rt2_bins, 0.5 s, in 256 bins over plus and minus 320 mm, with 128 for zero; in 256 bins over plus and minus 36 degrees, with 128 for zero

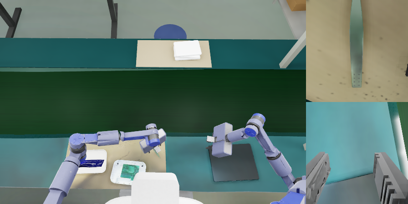R 388 -270 221, 7 42 -91, 98 -17 -1, 30. L 417 13 42, -7 -5 -100, -56 83 0, 72. Camera 44 -2 1351, 46 2 -89, 2 -100 -1

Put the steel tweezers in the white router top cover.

0 128 128 128 128 128 128 161 128 128 124 128 128 128 171
